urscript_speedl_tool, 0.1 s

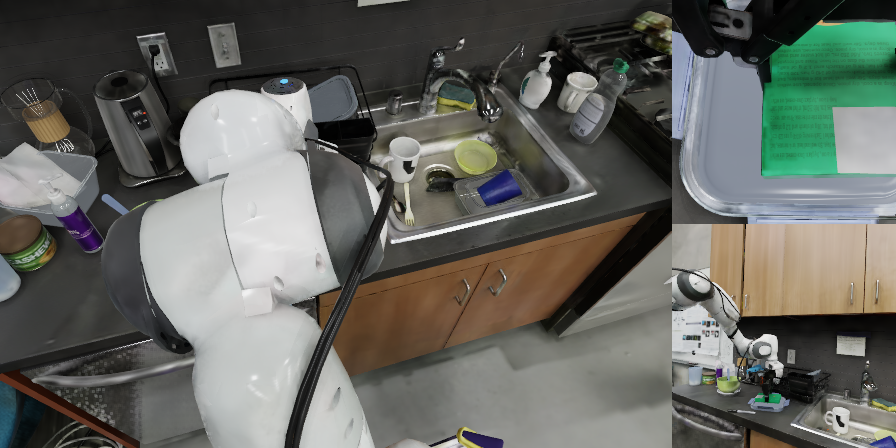R -77 763 615, 2 100 0, 61 -1 -79, 77. Camera 927, 1 79 61, 100 -1 0

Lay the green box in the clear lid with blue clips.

speedl(in_tool([-0.002, 0.000, 0.030, 0.04, 0.01, -0.05]), a=5)
rq_move(153)
